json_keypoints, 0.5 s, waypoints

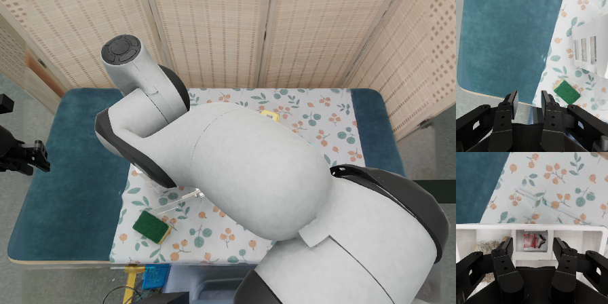R 566 164 256, 20 7 -98, 35 -94 0, 54. L 390 415 356, 0 0 -100, 17 -99 0, 32. Camera 151 -25 872, 43 -1 -90, -6 -100 -1
{"right": {"points": [541.9, 155.6, 373.7, 553.4, 198.8, 256.4, 579.2, 129.5, 256.6]}, "left": {"points": [390.6, 415.0, 475.9, 394.5, 389.4, 355.9, 385.8, 440.3, 355.9]}}

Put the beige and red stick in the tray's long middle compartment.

{"right": {"points": [530.0, 150.1, 387.5, 541.2, 193.1, 270.1, 566.6, 123.8, 270.3]}, "left": {"points": [390.6, 415.1, 475.9, 394.5, 389.3, 356.0, 385.8, 440.5, 355.9]}}
